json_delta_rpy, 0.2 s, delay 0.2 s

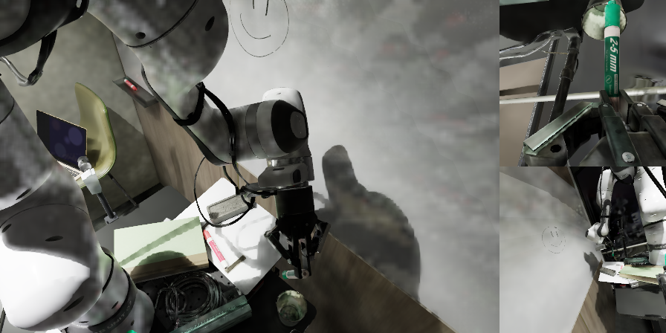R 308 -226 195, -40 -57 -72, 88 -47 -11, 16. Camera 31 -362 757, 50 51 -70, 71 -70 0

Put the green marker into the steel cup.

{"arm": {"position": {"x": 0.2, "y": 0.5, "z": -0.2}, "grip": 0.00}}
